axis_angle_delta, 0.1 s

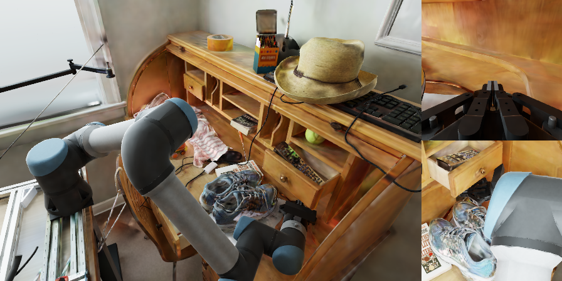R 697 -451 161, 82 51 -27, 53 -85 0, 1. Camera 121 -761 856, 43 69 -58, 85 -53 0

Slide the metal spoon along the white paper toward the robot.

position: -1.5 -1.5 -0.1; rotation: -0.04 0.21 -0.98 4.5; gripper: 0.0
